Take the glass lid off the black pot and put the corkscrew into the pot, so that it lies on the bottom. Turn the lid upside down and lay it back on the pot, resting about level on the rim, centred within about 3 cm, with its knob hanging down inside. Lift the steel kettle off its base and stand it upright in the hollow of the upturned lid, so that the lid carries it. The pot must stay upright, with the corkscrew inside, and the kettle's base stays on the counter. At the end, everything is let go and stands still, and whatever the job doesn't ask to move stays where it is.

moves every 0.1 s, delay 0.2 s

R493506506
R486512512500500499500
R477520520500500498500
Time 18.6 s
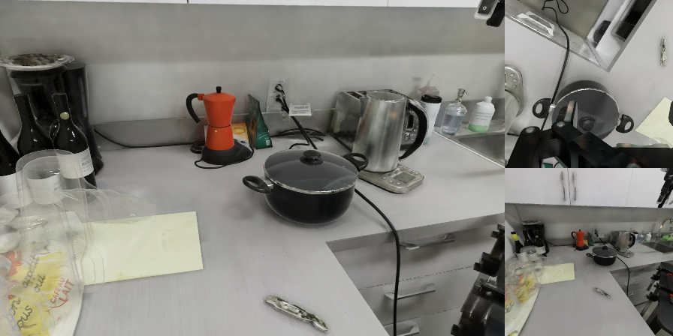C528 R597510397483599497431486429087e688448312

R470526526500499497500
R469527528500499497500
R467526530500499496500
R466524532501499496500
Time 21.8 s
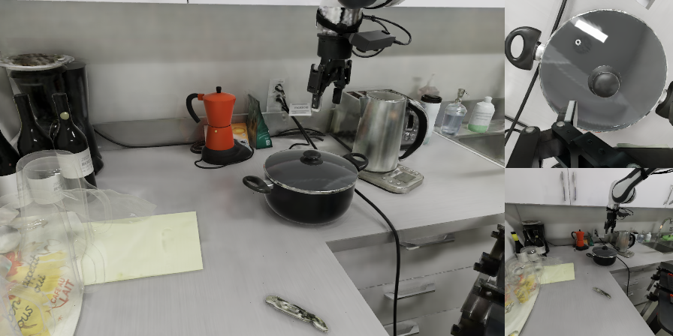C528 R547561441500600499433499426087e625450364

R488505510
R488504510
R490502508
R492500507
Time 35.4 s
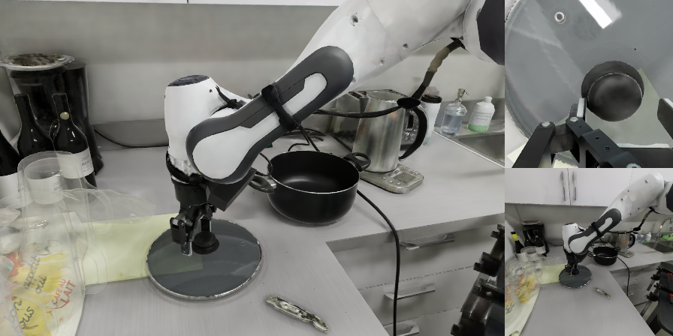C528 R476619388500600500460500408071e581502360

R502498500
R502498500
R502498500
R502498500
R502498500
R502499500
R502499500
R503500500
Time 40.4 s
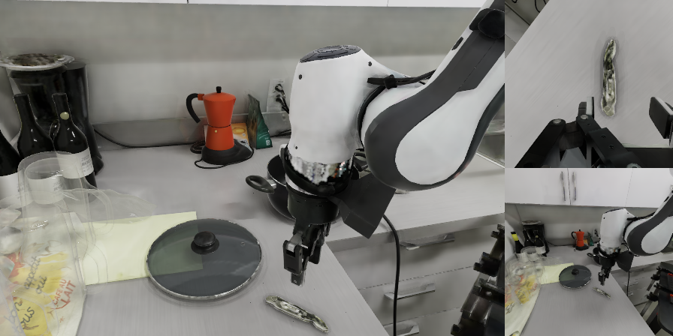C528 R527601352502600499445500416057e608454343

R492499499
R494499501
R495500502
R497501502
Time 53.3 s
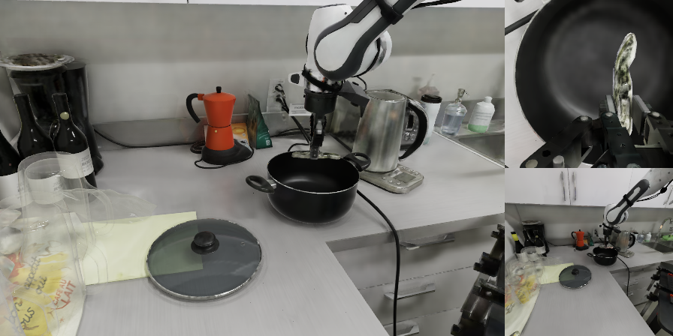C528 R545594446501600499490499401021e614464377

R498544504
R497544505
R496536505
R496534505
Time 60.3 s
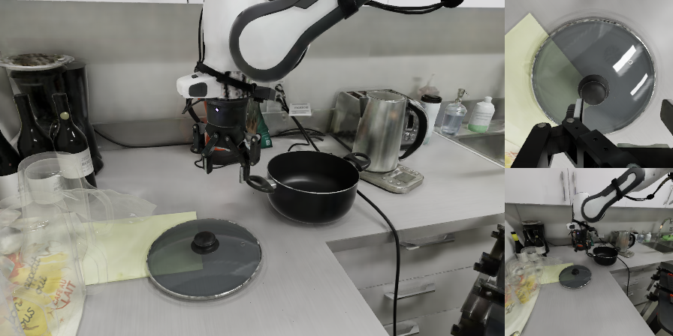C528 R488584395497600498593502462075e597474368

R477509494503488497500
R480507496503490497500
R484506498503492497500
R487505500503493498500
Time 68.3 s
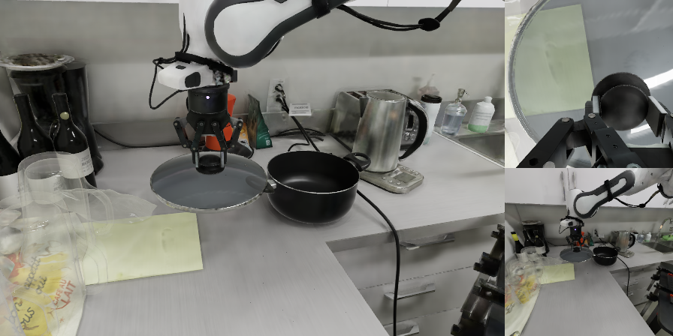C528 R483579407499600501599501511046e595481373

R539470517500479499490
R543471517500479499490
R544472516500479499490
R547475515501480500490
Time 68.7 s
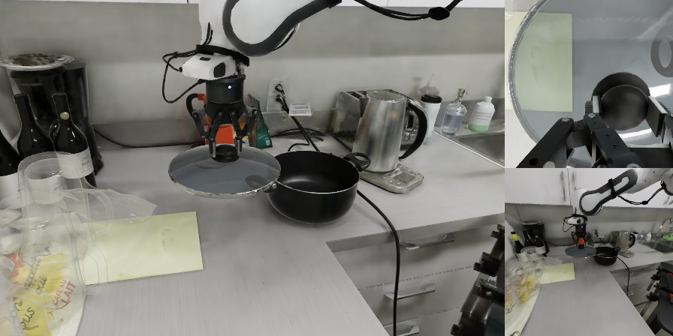C528 R492577416500600499596500530046e600477376

R548478514501480501490
R550480513501479501490
R540481505501484500490
R541483502501485500490
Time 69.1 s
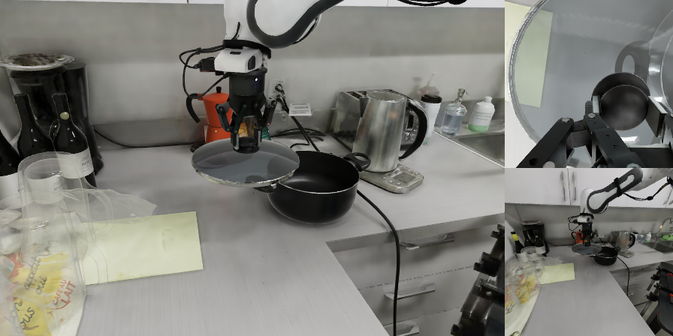C528 R503576424500600499588500547046e607472379

R543485501501484501490
R548487502502482501490
R541485501502486501490
R544488500502487501490
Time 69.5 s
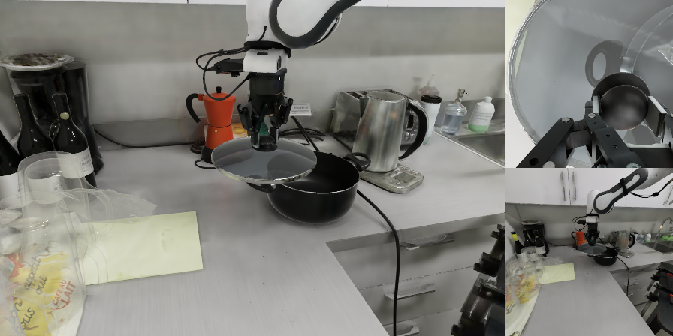C528 R514577427501600499581500559046e613467380

R545491499501486501490e535473494
R547494498501485501490e537474496
R542503499502487500490
R535508500503490500490
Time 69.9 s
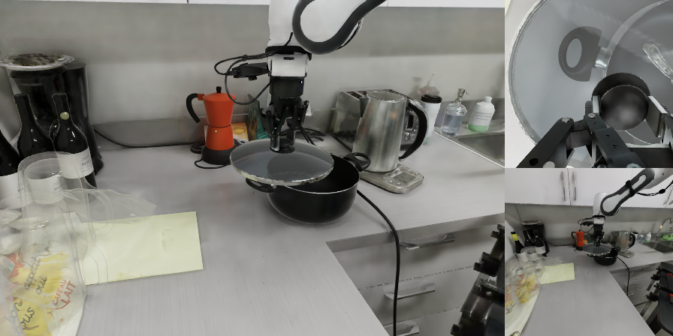C528 R524579429500600497573502568046e620463382

R525509497503492500490
R515508494503494500490e514496504
R508505495503496500490e512499507
R503503497503497500490
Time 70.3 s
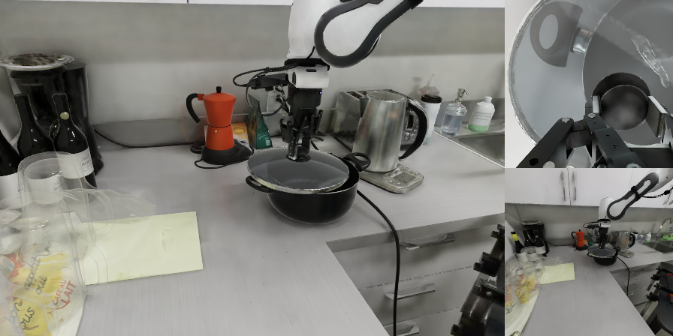C528 R533586430500600497568502574046e625463385

R501502499
R500501499
R500498498e509502507
R500497498e510502508
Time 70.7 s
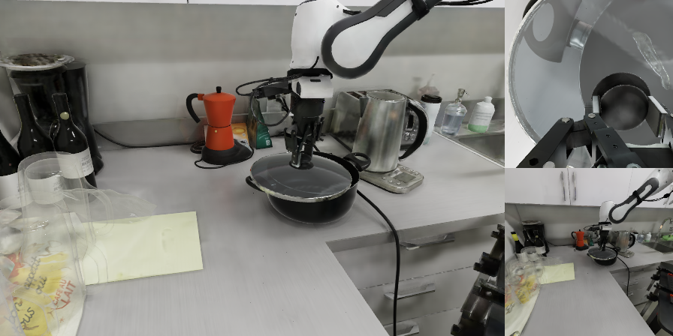C528 R534590430500600498566502575046e627465388

R500497499
R502499500
R502498499
R502498499e504500502
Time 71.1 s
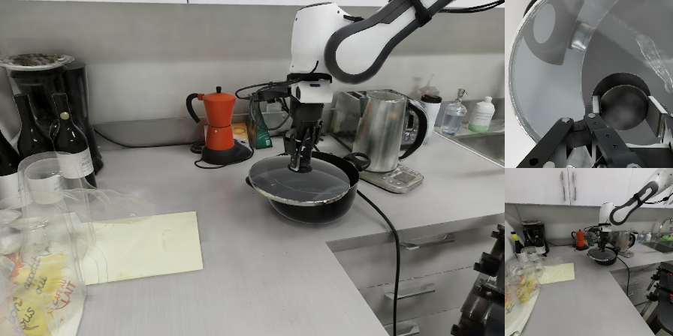C528 R533591430499600498565502576046e628467391

R502498499e504499501
R503498498
R503497498501501499525
R503497498501501498525
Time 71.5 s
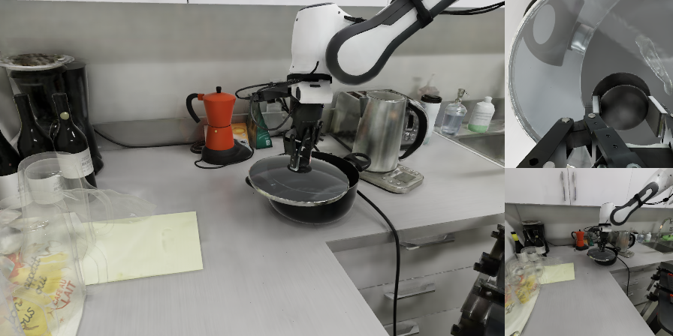C528 R533591430499600499565502576046e629467392

R503497498501501498525
R504497498501500498518
R504498499501500499509
R504498499
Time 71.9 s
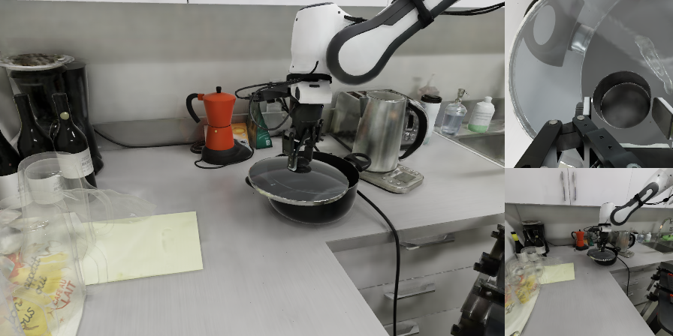C528 R533591429499600500566501575070e629467392

R504498500
R504498499
R503499499
R503499498
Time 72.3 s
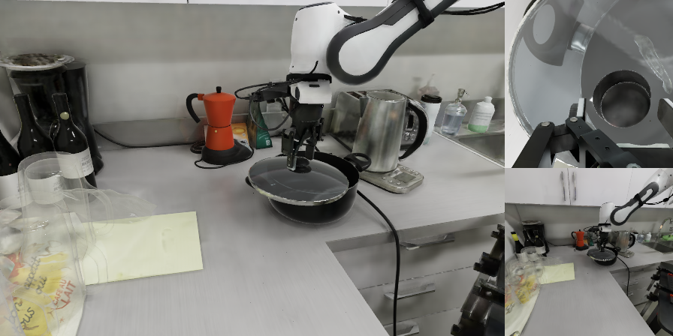C528 R533591430499600500566500575071e629467392

R502500498
hold
hold
hold
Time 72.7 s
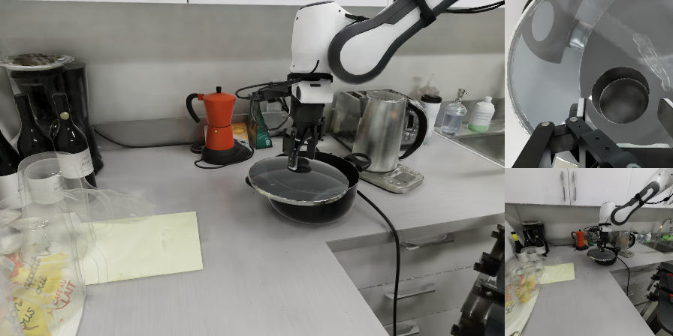C528 R534591429500600500566500575071e630466391

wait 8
R499490501
R500480500
R500468496503497497500
R501460490507494494500e505481482
R503464482511490489500e499480478
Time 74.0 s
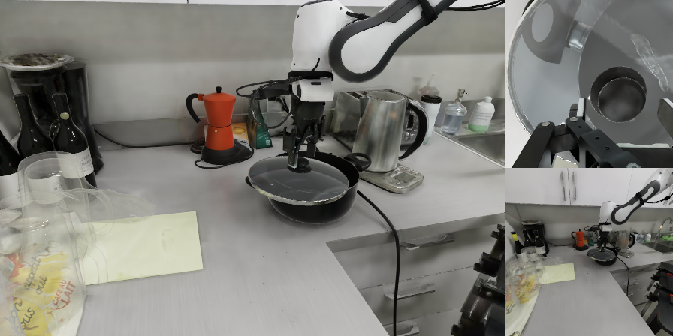C528 R533588430499600502566499575071e630465389

R505472479515488486500
R507481479518487485495
R507487479520487485495
R506489480521487486495
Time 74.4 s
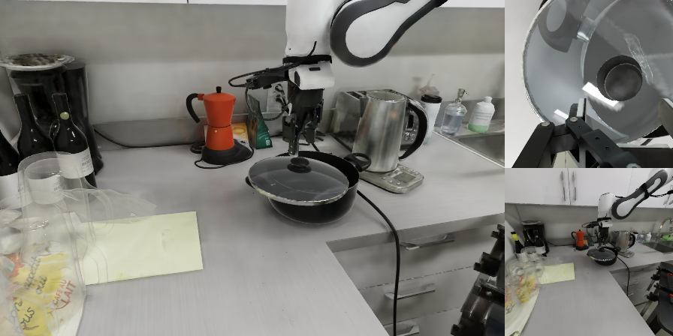C528 R533579425508599514557484581070e629460384

R506489483522487487500
R507490485523487487500
R507490486523487488500
R506492486524487489500
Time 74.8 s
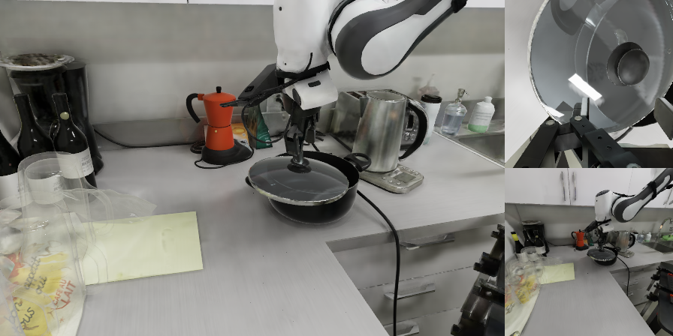C528 R533577417516592535542461582065e624457377

R505493486524487490500
R504496485524487491500
R503498485524487492500
R502500485525487493500
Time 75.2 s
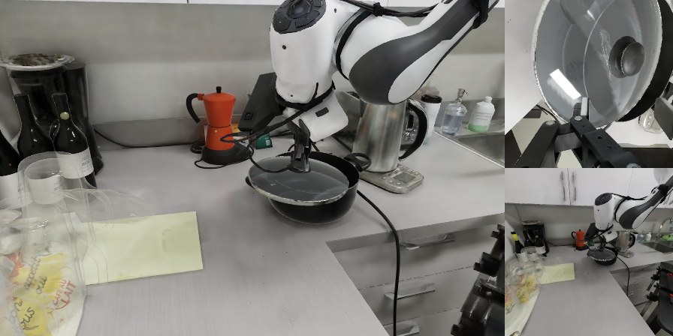C528 R534577412518580557526440576065e620456370

R501502485525487494500
R499505484525487495495
R497508483525487496495
R496512483524487497500
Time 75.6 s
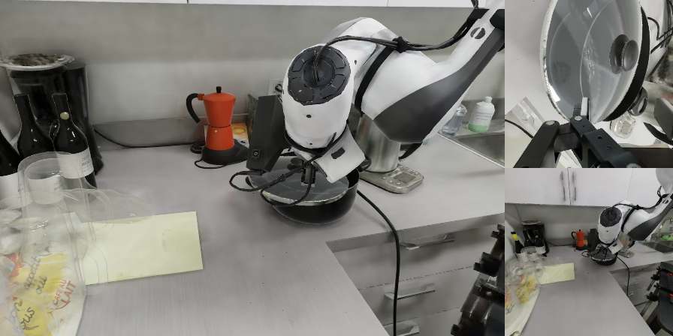C528 R535578406514563577512422562064e615457365

R495514484522488498500
R494512489517491499500
R494511491515492499500
R493508494513493499500
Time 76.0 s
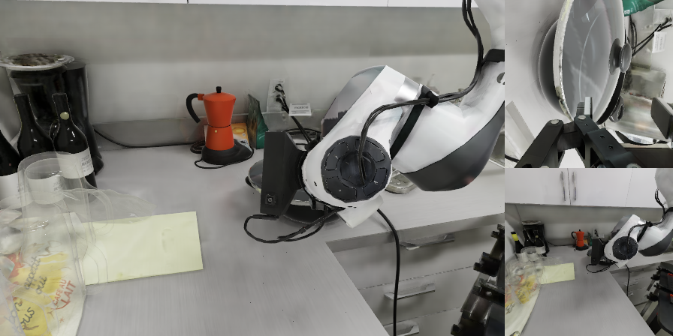C528 R536581400505545589503411545060e608460362

R493507494513494500500
R493507494512494500500
R493506495509496500500
R493506494509496500500
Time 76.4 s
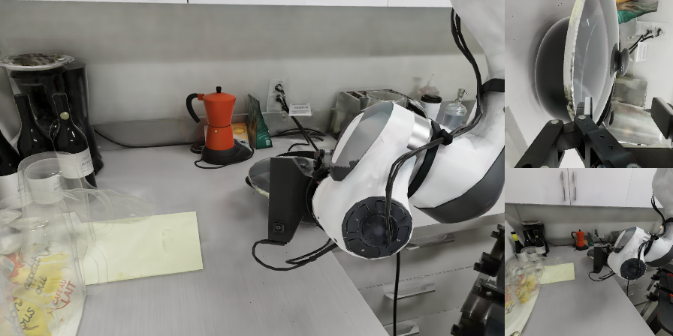C528 R536583398499535594500406535060e603464361

R493505494509496500500
R493505494509495500500
R494504496507496500500
R494503498505498501500
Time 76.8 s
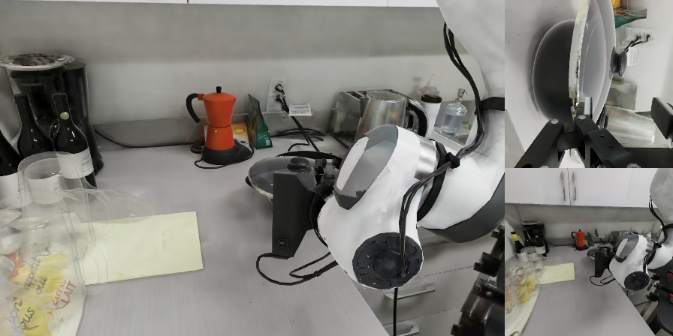C528 R536584397496529596499404529060e600466360

R494501499504499501500
R494500500503499501500
R493500500503499500500
R494501499
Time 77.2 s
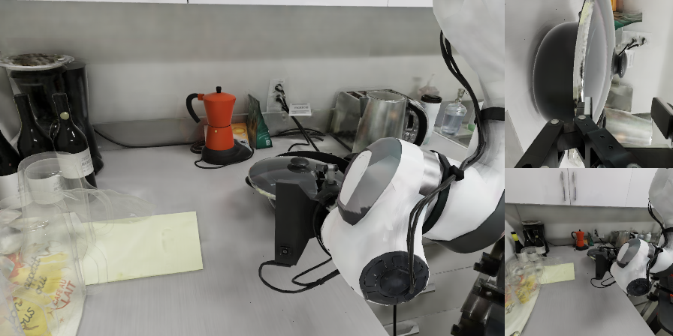C528 R536585396494526596498404526060e599468360

R495502499
R496502500
R497501501
hold
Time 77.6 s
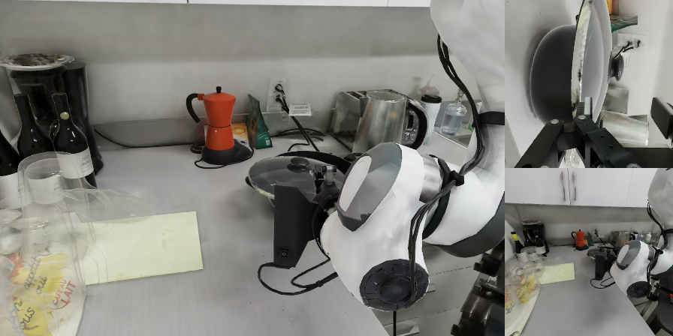C528 R535585396493524597498403524060e598469359

hold
hold
hold
hold
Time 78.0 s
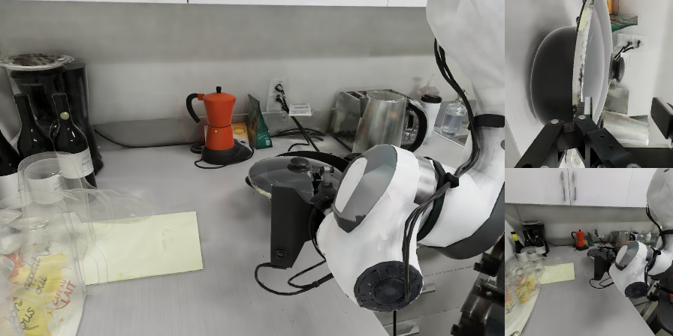C528 R534585396494524597498403524060e597470360

R500508501
R499517502
R498528508
R496534512
R496530511
R496523514
R496515516
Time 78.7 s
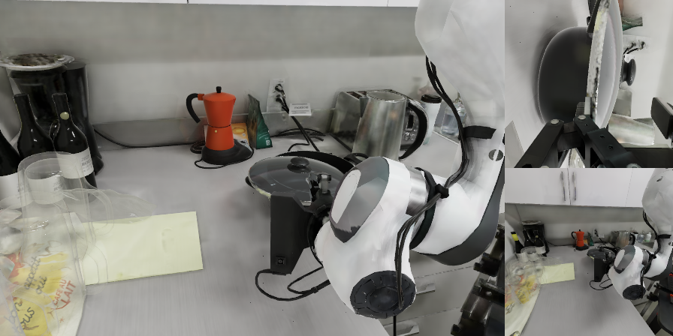C528 R534593399494524597497403524060e594474362

R496508515
R497506514
R498506513
R498507511
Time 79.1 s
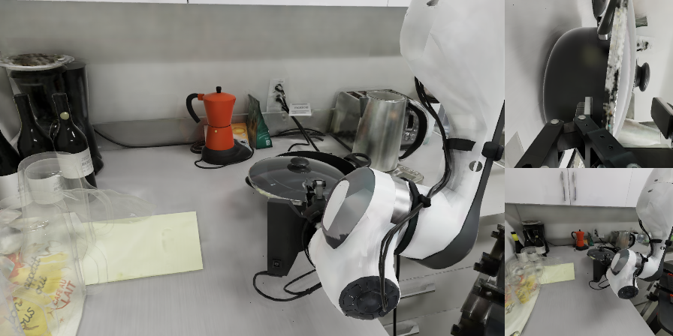C528 R533596404494523597497403522060e593478363

R498507511
R499508510497500501500
R499508510497500501500
R499508510497500501500
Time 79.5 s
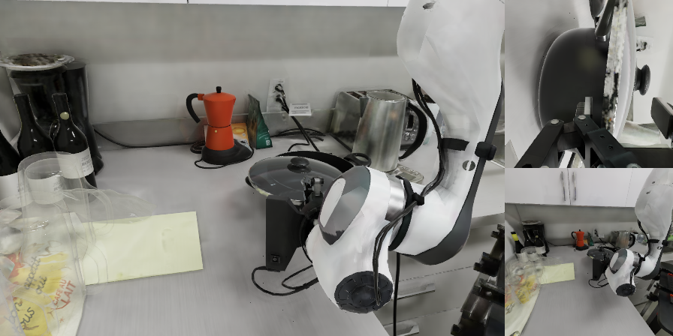C528 R533596407494522597498402522060e593478364

R499507508497500501500
R499507505497500501500
R499506502497500501500
R499506501497499501500
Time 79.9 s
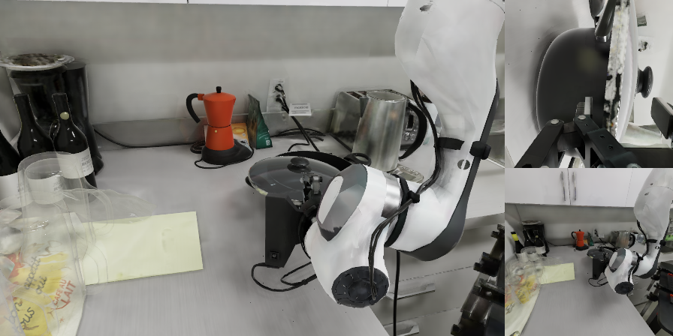C528 R533596409494522597498402522060e593478365

R499506501497499501500
R499506501497500501460
R500504501497500500460
R500503501498500500460
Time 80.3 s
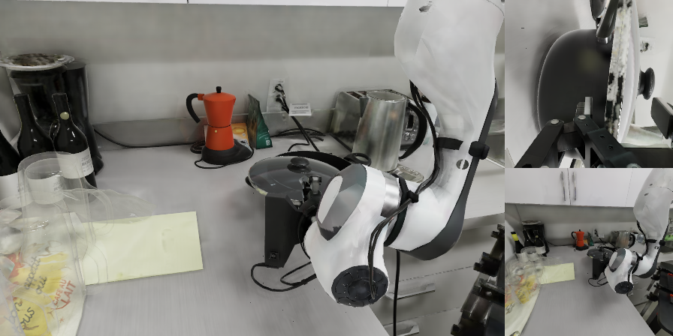C528 R532597409494523597498403523058e593479366

R500501500499500500460
R500499499500500500462
R500501498499500500470
R500501498499500500470
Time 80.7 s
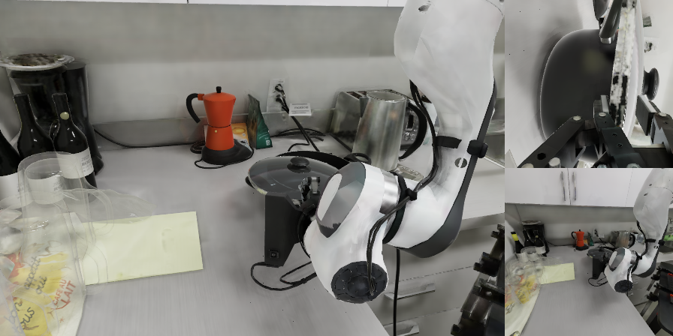C528 R532598410494524597499403524031e593479366

R500501498499500500470
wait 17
R507496499
R514490500
R524485501498500499490
R532480502
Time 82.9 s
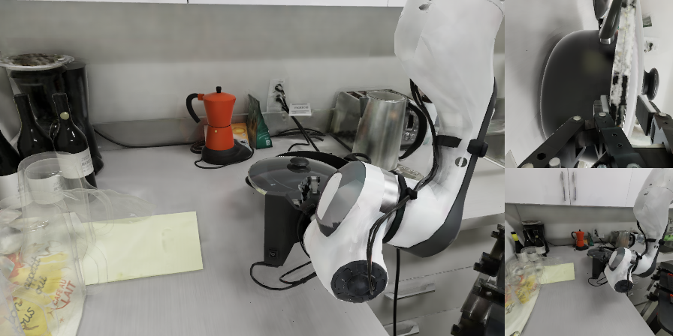C528 R532597409493524597499403524031e594477366

R539475505498501499490
R543471507498501499490
R536461512496502499490
R530453515493502499490
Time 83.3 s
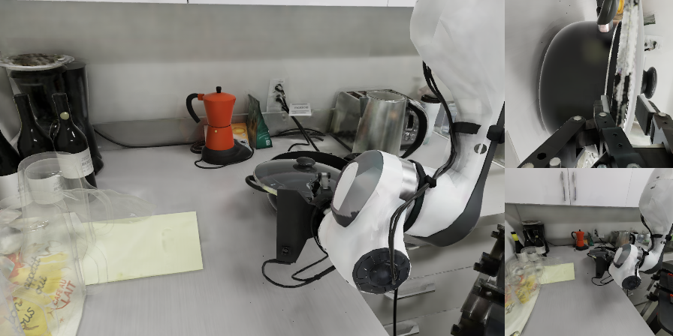C528 R539594408492529595498404529029e600470366

R523445517491502499473
R518439518491502497474
R513434518493501497475
R508430519495500497477
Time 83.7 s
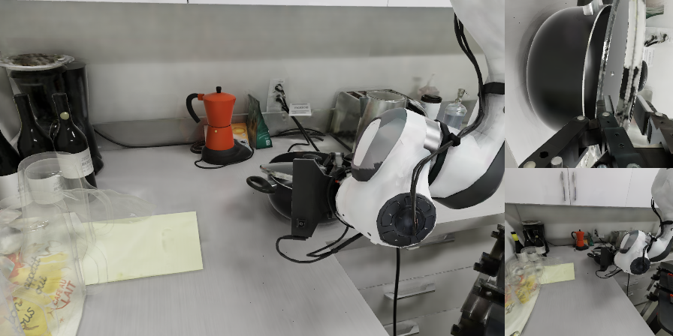C528 R544586411493541591500409541024e611459364

R506427520497499497479
R505425520499499497482
R506429519501499498484
R507430520504500498484
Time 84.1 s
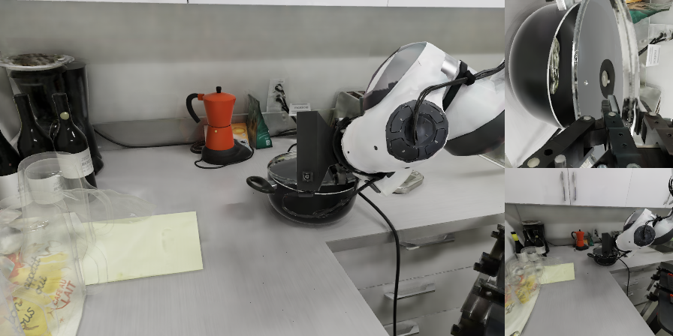C528 R544572414493553585498415553016e625448356

R509442519507501498484
R511454518508502498490
R511465516508503498490
R510472516508503498490
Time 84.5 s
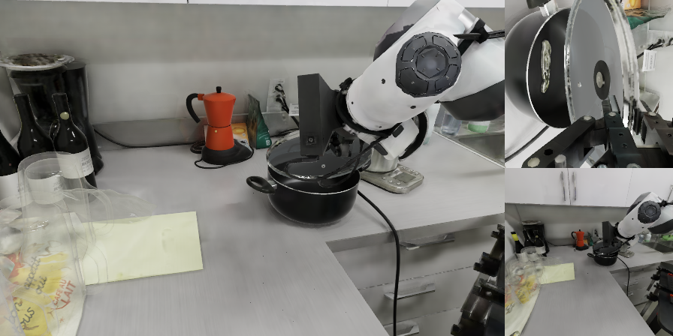C528 R543562415491556583496417556016e632443350

R509473516508503499490
R508472517508503499490
R507473516508503499490
R506479512507503499490
